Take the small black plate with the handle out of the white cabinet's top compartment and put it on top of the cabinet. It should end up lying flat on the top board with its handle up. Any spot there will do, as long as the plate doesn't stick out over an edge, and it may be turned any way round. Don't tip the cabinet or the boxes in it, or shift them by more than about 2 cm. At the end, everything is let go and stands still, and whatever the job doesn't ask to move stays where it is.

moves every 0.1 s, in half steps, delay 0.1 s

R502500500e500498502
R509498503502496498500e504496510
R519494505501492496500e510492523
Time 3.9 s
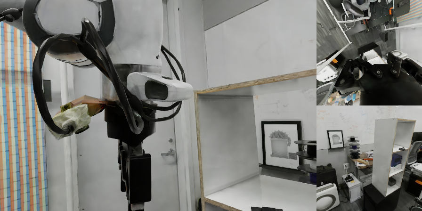C497 R485538334491598515472483594088e377443302

R532492509503486493500e516486538
R547490515505482491500e527480554
R562490518506476489500e541476566
R577492522508472489500e555472576
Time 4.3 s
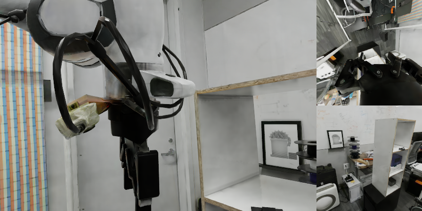C497 R489537336494599516464483592088e379441307

R587496526510466486500e570472580
R596502531512462486500e584474579
R605508535514460484500e595476574
R610516541515458483500e604480566
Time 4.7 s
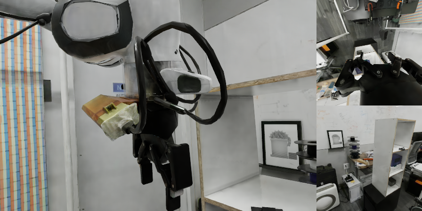C497 R500537340499598520447482583088e387438317

R615520544517456481500e613486557
R619526547521454478500e617490546
R622526549522454476500e621496533
R622526549526456475500e621500519
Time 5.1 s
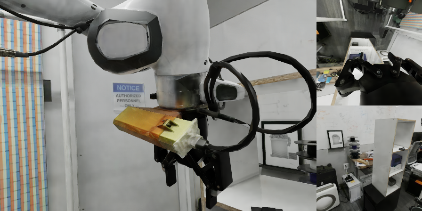C497 R512540346503596527431482570088e398437324

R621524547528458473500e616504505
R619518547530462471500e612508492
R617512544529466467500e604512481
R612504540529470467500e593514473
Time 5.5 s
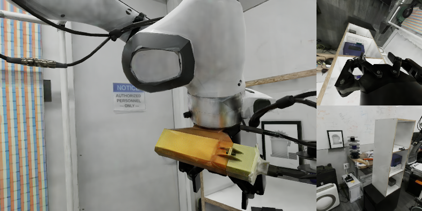C497 R527544352508591540416485552088e413437326

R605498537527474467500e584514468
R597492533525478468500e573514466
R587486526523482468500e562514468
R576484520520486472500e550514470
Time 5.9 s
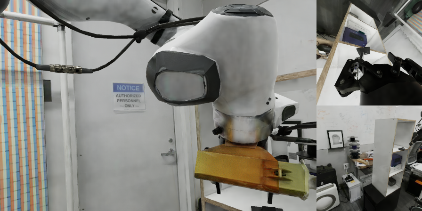C497 R540545357516584552408492540088e423438322

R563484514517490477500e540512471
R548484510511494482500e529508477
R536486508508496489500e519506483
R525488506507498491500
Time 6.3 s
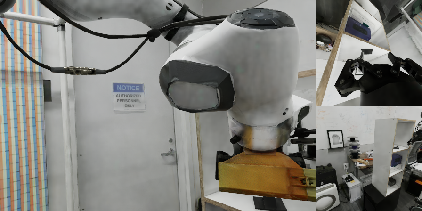C497 R547545358520578559406498534088e428440319

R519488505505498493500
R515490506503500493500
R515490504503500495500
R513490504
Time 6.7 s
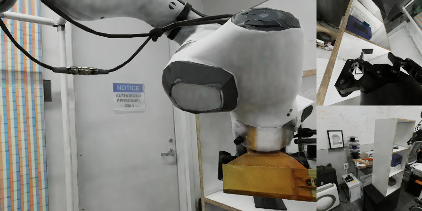C497 R548544359521577560406499534088e429440319

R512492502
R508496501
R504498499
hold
